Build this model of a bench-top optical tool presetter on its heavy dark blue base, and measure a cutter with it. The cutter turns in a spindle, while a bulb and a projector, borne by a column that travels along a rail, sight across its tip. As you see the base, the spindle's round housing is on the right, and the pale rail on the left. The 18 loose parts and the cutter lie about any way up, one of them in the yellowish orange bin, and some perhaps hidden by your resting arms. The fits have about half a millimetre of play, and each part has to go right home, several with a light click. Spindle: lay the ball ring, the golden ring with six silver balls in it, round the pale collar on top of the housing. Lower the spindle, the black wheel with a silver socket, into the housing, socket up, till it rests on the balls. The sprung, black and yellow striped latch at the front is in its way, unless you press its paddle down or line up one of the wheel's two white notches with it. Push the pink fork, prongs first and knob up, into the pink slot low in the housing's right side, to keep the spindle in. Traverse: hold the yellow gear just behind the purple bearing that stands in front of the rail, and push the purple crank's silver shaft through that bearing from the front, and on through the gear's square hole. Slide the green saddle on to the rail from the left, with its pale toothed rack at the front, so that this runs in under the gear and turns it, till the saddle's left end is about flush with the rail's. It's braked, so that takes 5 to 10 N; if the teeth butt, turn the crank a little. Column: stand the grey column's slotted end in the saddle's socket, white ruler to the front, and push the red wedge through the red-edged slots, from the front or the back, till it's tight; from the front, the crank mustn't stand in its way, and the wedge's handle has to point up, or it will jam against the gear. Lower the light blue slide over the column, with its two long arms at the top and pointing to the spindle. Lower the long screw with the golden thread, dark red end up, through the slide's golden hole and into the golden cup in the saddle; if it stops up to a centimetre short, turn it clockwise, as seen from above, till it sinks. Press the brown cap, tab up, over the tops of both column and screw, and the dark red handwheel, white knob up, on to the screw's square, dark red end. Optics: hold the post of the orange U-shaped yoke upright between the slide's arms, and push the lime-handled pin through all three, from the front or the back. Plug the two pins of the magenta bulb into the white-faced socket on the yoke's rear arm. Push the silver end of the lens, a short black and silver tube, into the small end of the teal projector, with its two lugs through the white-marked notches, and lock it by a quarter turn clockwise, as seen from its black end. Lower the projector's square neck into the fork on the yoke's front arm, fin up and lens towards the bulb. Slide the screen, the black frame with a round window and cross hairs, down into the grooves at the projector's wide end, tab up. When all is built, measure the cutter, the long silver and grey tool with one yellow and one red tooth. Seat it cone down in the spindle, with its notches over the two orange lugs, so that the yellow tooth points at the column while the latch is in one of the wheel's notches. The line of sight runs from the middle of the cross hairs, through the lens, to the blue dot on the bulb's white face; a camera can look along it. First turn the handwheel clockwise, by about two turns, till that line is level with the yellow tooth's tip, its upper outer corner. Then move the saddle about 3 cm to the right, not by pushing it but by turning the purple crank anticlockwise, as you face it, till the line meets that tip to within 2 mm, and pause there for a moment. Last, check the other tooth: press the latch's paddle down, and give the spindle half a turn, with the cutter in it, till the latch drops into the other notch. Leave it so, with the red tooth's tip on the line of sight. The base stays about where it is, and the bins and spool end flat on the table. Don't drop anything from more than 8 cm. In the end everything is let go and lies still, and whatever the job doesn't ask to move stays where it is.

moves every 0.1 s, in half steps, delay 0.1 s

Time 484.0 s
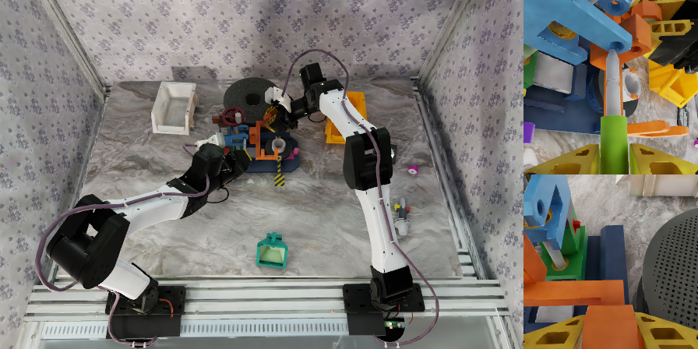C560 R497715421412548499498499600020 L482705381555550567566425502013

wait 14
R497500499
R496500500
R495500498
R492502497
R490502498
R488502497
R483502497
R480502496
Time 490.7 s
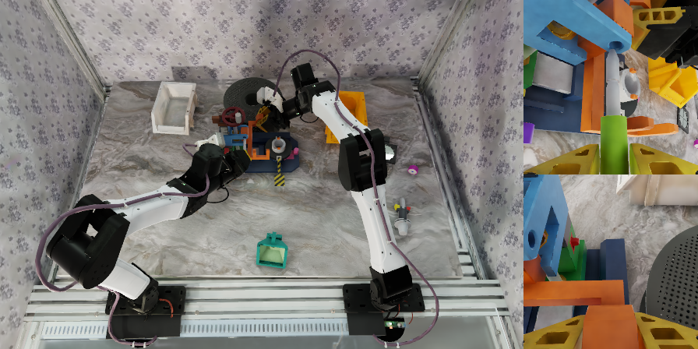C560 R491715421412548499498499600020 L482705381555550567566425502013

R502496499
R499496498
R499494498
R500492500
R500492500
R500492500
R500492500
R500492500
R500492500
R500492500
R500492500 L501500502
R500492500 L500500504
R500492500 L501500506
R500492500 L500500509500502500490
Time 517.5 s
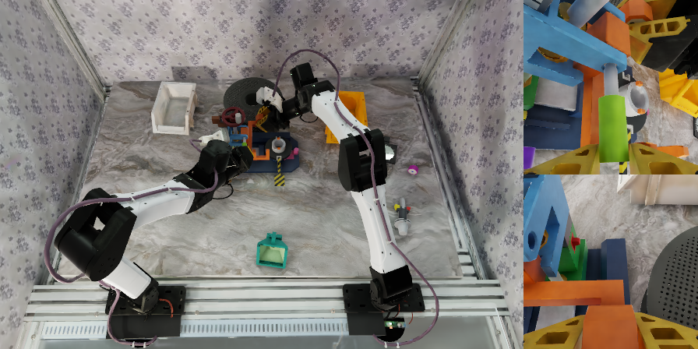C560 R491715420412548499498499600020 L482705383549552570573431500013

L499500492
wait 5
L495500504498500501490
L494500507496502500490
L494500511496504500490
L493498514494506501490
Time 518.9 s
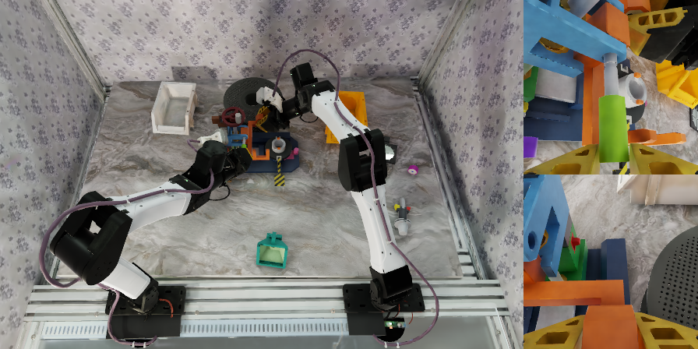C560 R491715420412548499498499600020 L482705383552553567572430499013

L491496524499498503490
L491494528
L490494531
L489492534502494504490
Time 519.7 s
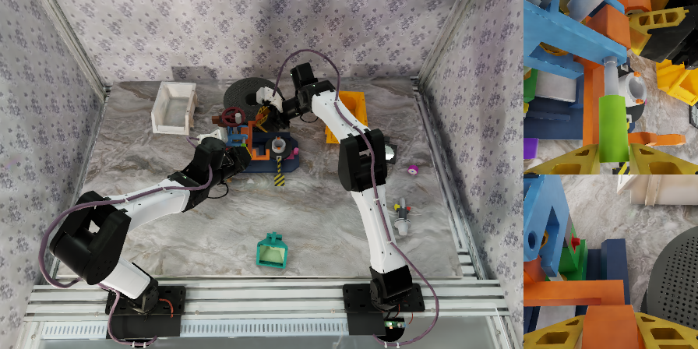C560 R491715420412548499498499600020 L482705383553554565572431499013

L492496530503496503490
L489496529503496503490
L491494528503496503490
L493492527503496503490
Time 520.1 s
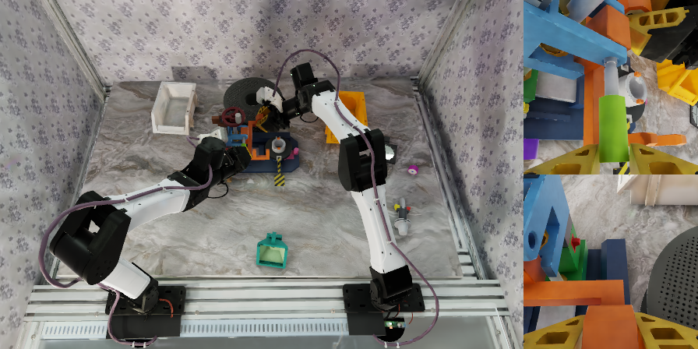C560 R491715420412548499498499600020 L482705383553554565572431499013

L494494529503494503490
L495494528503494503490
L495494528503494503490
L495494528503494501490
L494494529503494501490
L495494528503494503490
L494494525
L493494519
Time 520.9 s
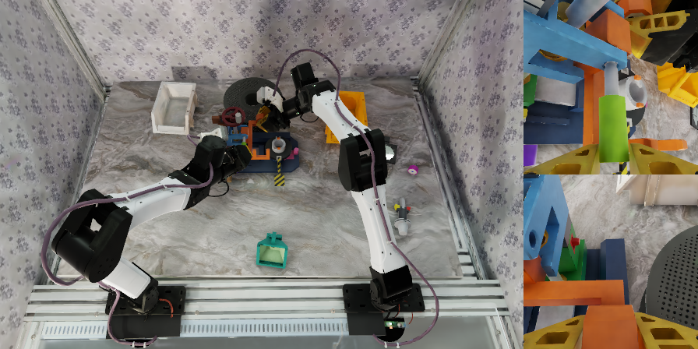C560 R492715421412548499498499600020 L482705385552554566573431499013

L494494516
L493494514
L494496511
L493496510
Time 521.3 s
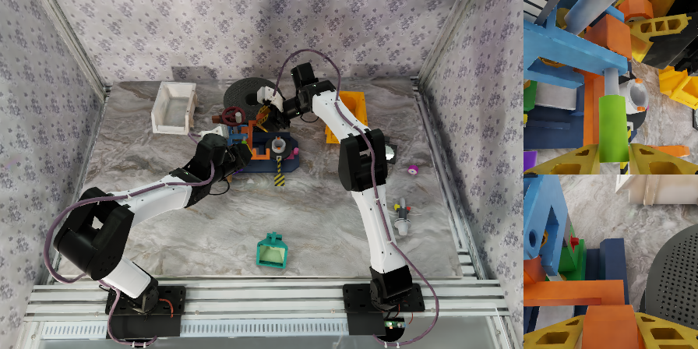C560 R492715421412548499499499600020 L482705386552555566573432499013

L494496507
L494494507
L494494507
L494494507
L494496507
L494496505
L495496504
L495496504
L495496504
L495496504
L495496504
L495496504
L495496504
L495496504
L495496504
L497496503
L497496503
L497496503
L497496503
L497496503
L497496503
L497496503
L497498503
L497498503
L499498503
L498498501
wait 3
L497496503
L494496507500496500490
L493496510500494500490
L492494512498492501490
L491494515498490501490
L490492518498488501490
L490492518498488501490
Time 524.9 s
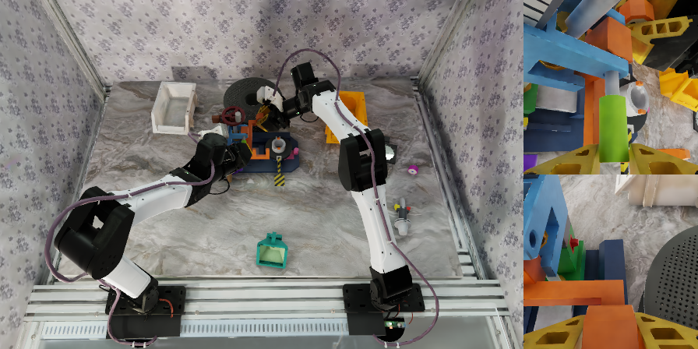C560 R491714421412548500499498600020 L482705386551554566573432500013

L492492517499490503490
L492492517499490503490
L490494516499490503490
L488492517499490503490
L486492517499490503490
L486490517499490503490
L488490517499490503490
L490490516499490503490
L490492516501490502490
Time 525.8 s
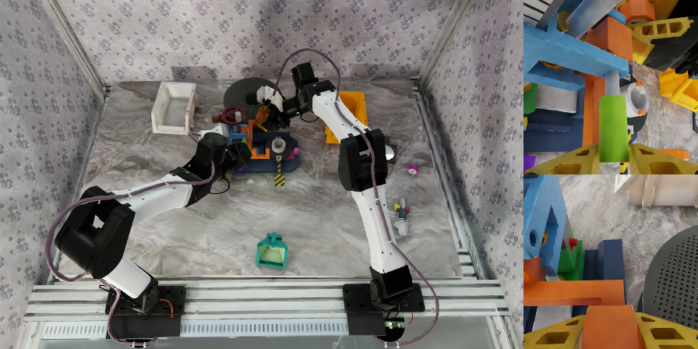C560 R491714421412548500499498600020 L482705386551555566573432500013

L490492516501490502490
L490492516501490502490
L490492516501490502490
L490492516501490502490
L490492516501490502490
L490490516501490502490
L490492516501490502490
L490492516501490502490
L490492516501490502490
L490492516501490502490
L490492516501490502490
L490490516501490502490
L490492516501490502490
L486488517501486502490
L482484519503482501490
L480486520503484488490
L479486521504484474490
L480486520503484483490
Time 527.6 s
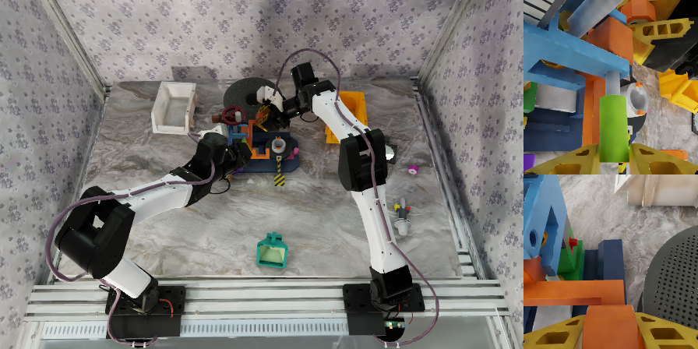C560 R491714421412548500499498600020 L482705386553553567570428502013

L482486519505486496490
L480488518503488516490
L480488520503488530490
L479486521503486516490
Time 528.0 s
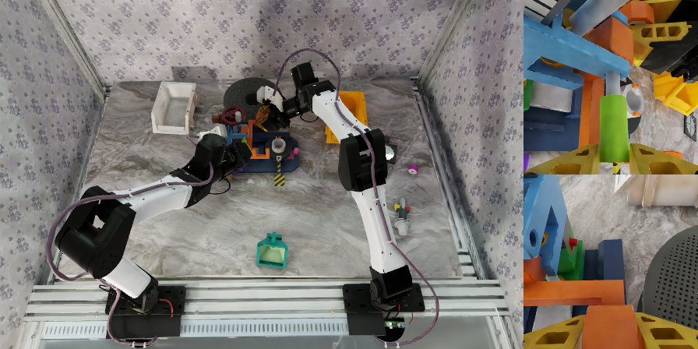C560 R491714421412548500499498600020 L482705386552554566571430502013

L477486522505486496490
L479486521506486480490
L479486521506488471490
L479486521506488484490
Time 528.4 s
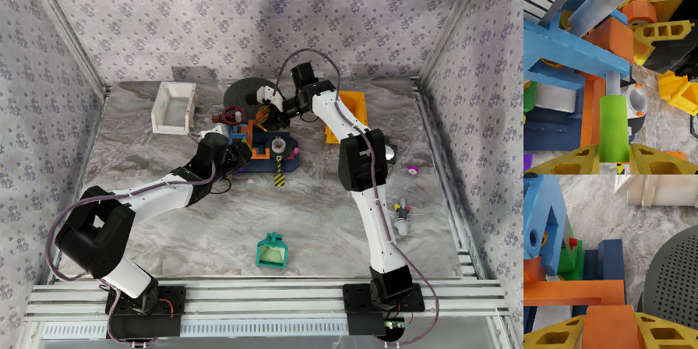C560 R491714421412548500499498600020 L482705386553553567569428502013

L480486520505488502490
L480488520503488507490
L479486521503488507490
L479486521503488507490
L479486521503488507490
L479486521505488506490
L480486520503488507490
L479486521503488507490
L479486521504488505490
L479486521502488505490
L479486521503488507490
L480486520505488506490
L480486520502488505490
L479486521502488505490
L486490513502490504490
L490494507501494502490
L493496503501496502490
L497498499500498500490
L498500496
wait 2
L497500497500500500514
L497500497500498500514
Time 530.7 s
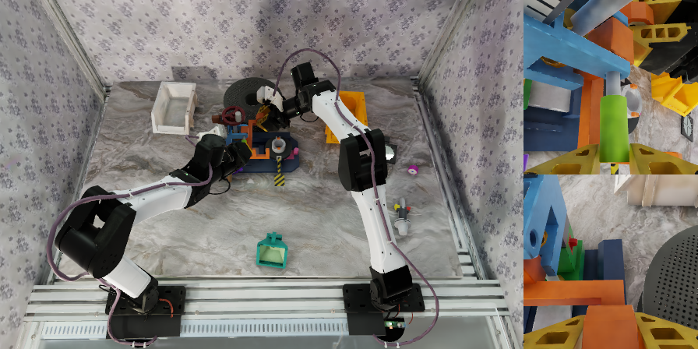C560 R491714421412548500499498600020 L482705386554552567568426503014

L498500496500500500511
R502502504496504500490 L528514470491516500500
R502502504495504498490 L546522457487526500500
R502502504495504498490 L546522457486526498500
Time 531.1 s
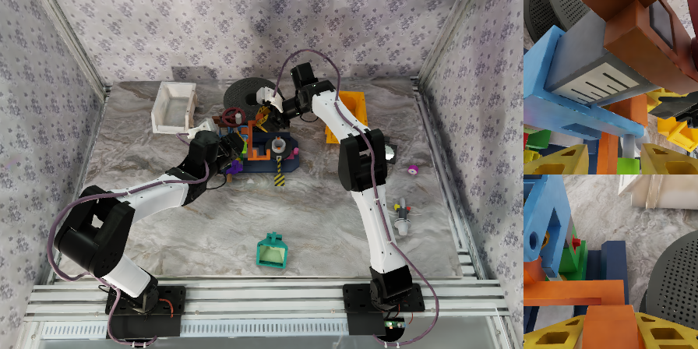C560 R491714420412548499496496600020 L476702391545547576568427506025

R502502504495504498490 L536522464492514493500
R502502504496504500490 L525522473500500487500
R502502504 L516520482510490482500
R502502504 L508510494517480479500
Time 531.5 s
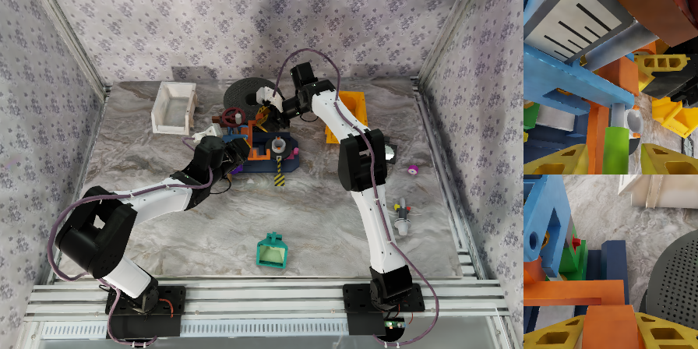C560 R491714420412548499497497600020 L480705387547546575565424505025

R502502504 L505502506522474477500
R502502504 L502500510524472476500
L499500512526472475500
L496498511525470473500
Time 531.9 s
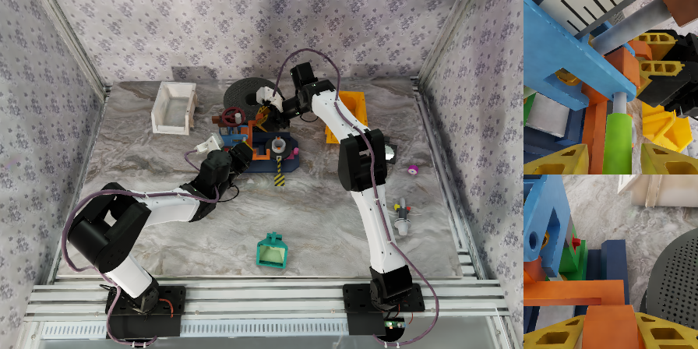C560 R491714420412548499497498600020 L481706387540533585558418505025

L495496509527470472500
L496494506527470472500
L495494504520480480500
L492494501514488487500
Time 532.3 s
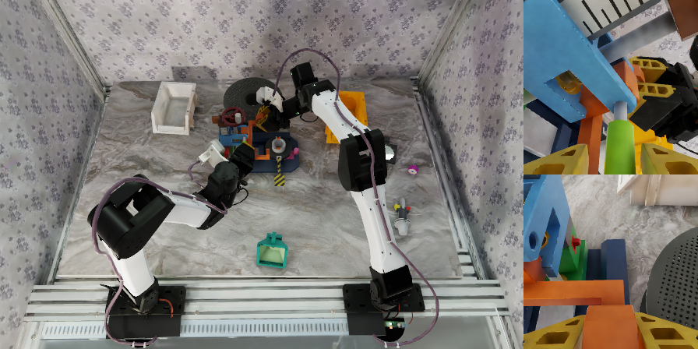C560 R491714420412548499498498600020 L482706389530519593548412502025

L491496500507494492500
L497506497
L500518496
L504520494
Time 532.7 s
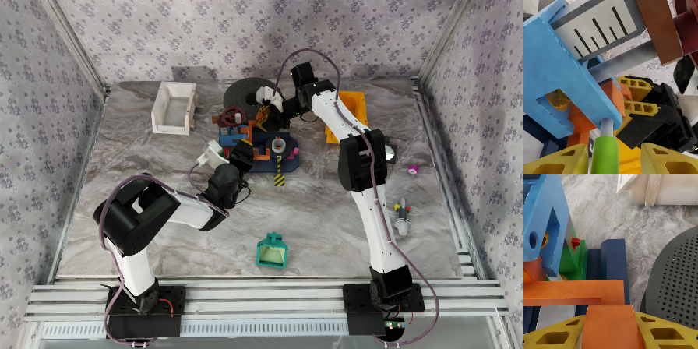C560 R491714420412548499498499600020 L481704389527513595544410500025

L504518494496504502500
L505516496496504502500
L505508498
L505506498
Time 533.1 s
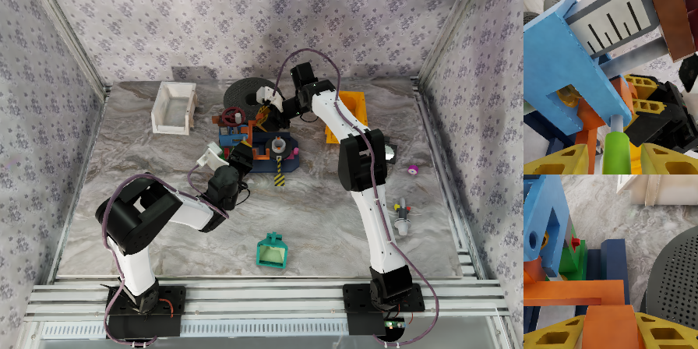C560 R491714420412548499498499600020 L480705389526514595545411501025

L505504498
L505504498
L504502498
hold
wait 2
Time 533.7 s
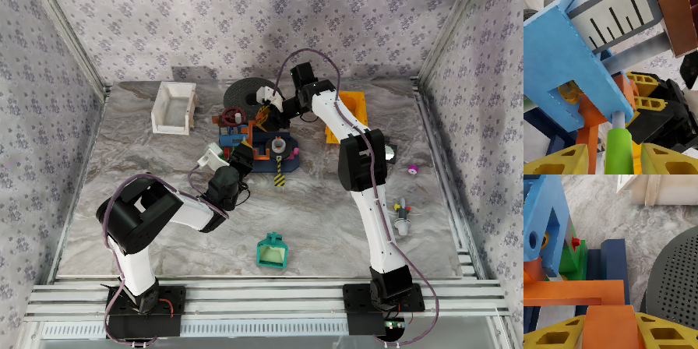C560 R491714420412548499498499600020 L481705389527515595545411501025

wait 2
L502502499501502502500
L507502497501504502500
L508502494503506501500
L510500493503506501500
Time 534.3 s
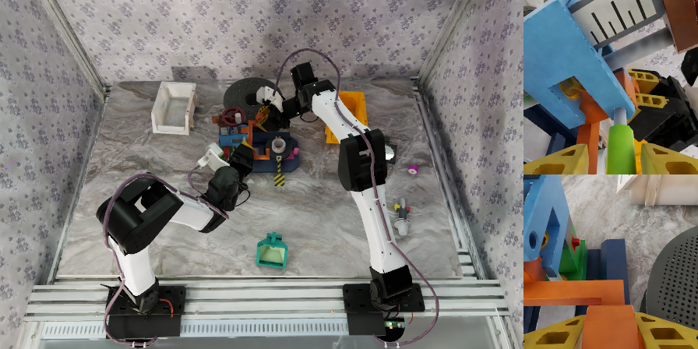C560 R491714420412548499498499600020 L481706388529515595545411501025

L507496497504504500500
L506492499
L503492501504502500494
L503492501503502503494
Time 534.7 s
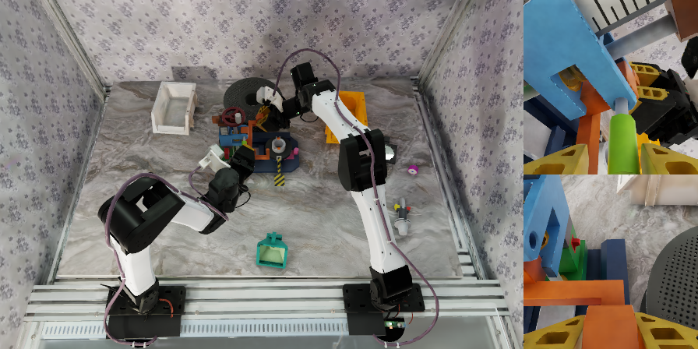C560 R491714420412548499498499600020 L482707388530515594545411500023

L503492501
L500496500
L500496500
L500496500
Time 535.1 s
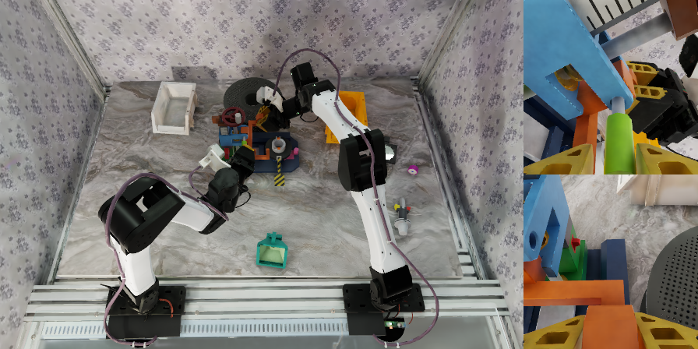C560 R491714420412548499498499600020 L482706388531514594546411499020

L500496500502500499486
L500496500502500499486
L498500501500500500492
L498500501500498500493
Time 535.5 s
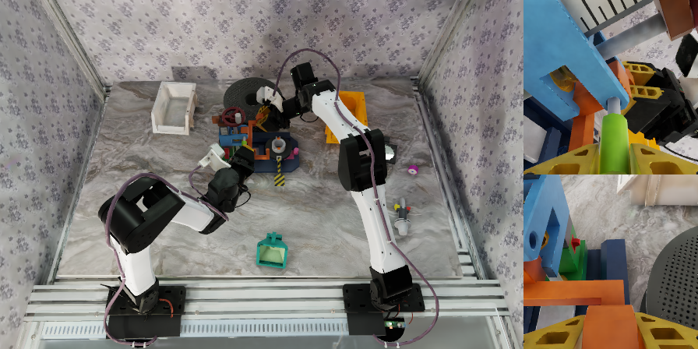C560 R491714420412548499498499600020 L482706388531514594546411498014

L498500501500498500493
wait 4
R497500497 L495498504500498500490
R495498494499498503490 L489498509500494500490
R491498491499496503490 L485496511500494500490
R490496487 L482494515502492499490
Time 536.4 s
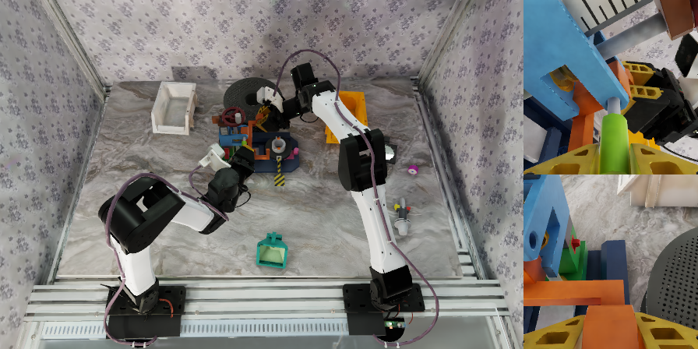C560 R491715420412547498498499600020 L482706388531514594546411498014

R489496485498494501490 L481492515502490499490
R485494482497494503490 L480490518502490499490
R485494482496494502490 L481488517502490499490
R486494484498494501490 L485488516502490499490
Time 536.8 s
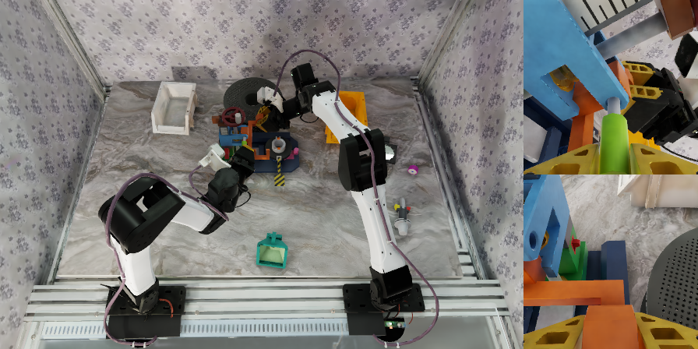C560 R491715420412547498498499600020 L483706388531514594546411498014

R486494484496494502490 L485490516502490499490
R486492484499494503490 L483490516502490499490
R486492484499494503490 L481490517502490499490
R486492484499494503490 L480490518502490499490
R486494484499494503490 L480488518502490499490
R486494484499494503490 L480488518502490499490
R487494486499494503490 L481488517502490499490
R487494486499494503490 L483490516502490499490
R487494486499494503490 L483490516502490499490
R489494485498494501490 L483490516502490499490
R490494487 L483490516502490499490
R490494487 L483490516502490499490
R490494487 L484490514502490499490
R492494486 L484490514502492499490
